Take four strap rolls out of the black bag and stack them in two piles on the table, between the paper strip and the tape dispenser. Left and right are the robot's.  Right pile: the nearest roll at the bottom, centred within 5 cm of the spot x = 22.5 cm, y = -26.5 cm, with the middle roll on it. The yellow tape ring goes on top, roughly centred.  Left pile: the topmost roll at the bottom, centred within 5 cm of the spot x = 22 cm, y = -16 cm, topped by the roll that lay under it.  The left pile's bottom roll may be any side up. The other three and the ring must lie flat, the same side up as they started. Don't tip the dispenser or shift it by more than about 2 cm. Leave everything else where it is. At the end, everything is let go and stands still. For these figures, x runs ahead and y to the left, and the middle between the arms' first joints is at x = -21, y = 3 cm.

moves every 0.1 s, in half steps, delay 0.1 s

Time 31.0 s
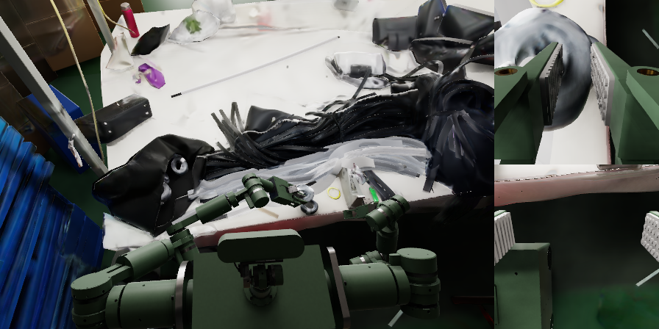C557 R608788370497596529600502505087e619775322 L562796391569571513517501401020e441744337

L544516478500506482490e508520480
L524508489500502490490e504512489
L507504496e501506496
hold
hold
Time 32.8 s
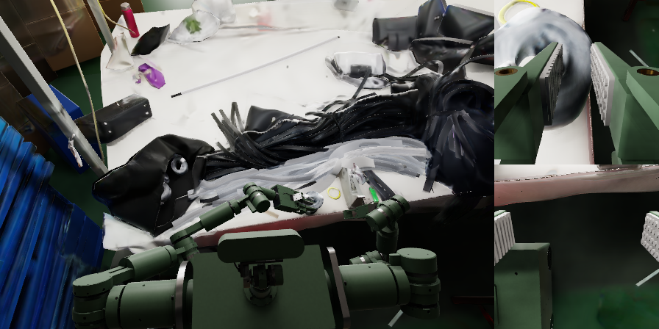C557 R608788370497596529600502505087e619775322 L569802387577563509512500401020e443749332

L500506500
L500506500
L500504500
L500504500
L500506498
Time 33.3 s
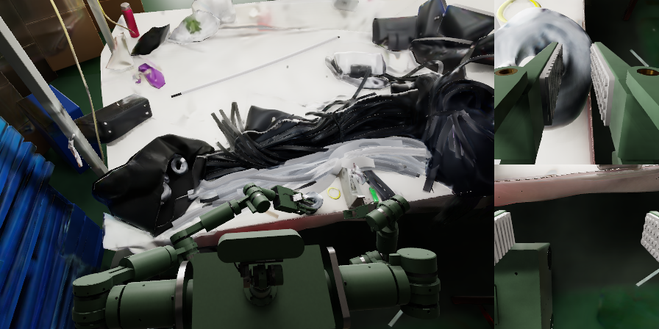C557 R608788370497596529600502505087e619775322 L569803387577563509512500401020e443749331

L500506498
L500504500
L500504500
hold
hold
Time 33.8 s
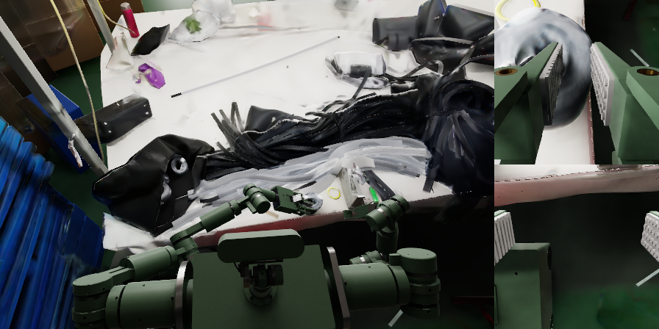C557 R608788370497596529600502505087e619775322 L569804387577563509512500401020e443749331

hold
hold
L500500500500500502525
L500500500500500502525
L500498502502500500523
L498500500500500500507
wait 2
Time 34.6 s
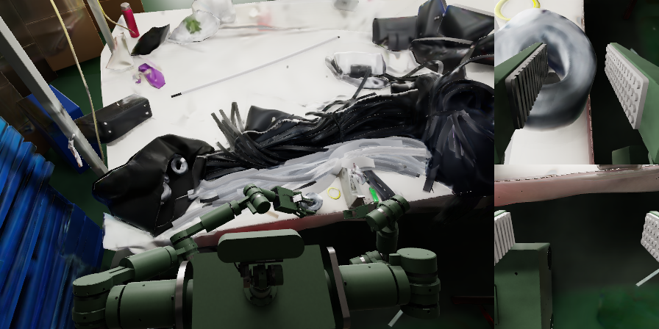C557 R608788370497596529600502505087e619775322 L569804387577563509512500401043e443749331

hold
L500488500
L500476500
L498472500
L494474501
L490474500
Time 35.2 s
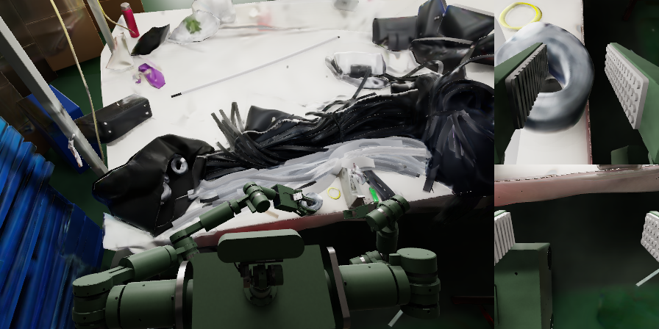C557 R608788370497596529600502505087e619775322 L569799387577563509512500401043e443749332

L489474498
L494486499
hold
hold
hold
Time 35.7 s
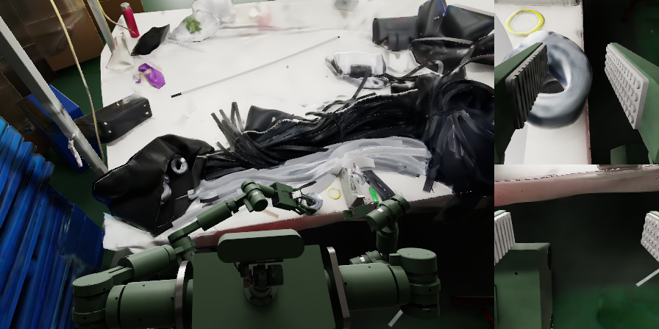C557 R608788370497596529600502505087e619775322 L567796386577563509512500401043e441749332

L498500500e500502498
L487502499499496504500e498504498
L473502498496492511500e497506497
L460500503493490516500e499504496
L448498507494484518500e499506496
L434494514494476520500e495510495
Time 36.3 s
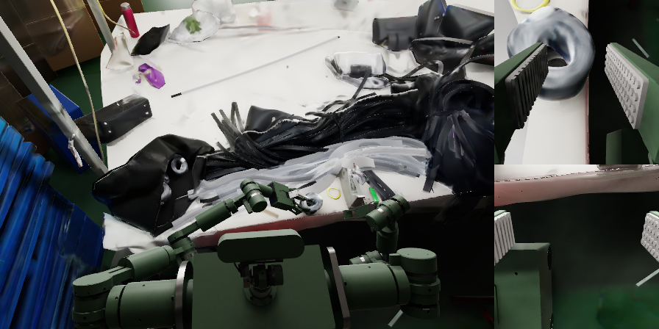C557 R608788370497596529600502505087e619775322 L560796387570571512519498402043e441750332

L417492522492470522500e495510495
L404482531494462522500e497510495
L391474536496454519500e494512493
L381470538498448517500e494512493
L375464537499444513500e496512493
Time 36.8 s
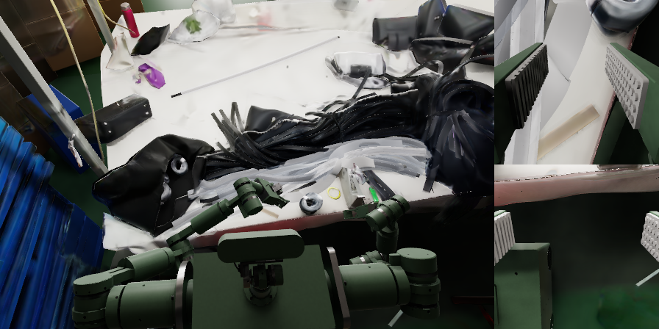C557 R608788370497596529600502505087e619775322 L534791394546584529553500415043e440753330

L373460529498442511500e496510493
L376458523499440506500e497508495
L384460515500444502500e497510495
L397466506500450500500e497508495
L415472502500458500500e497506497
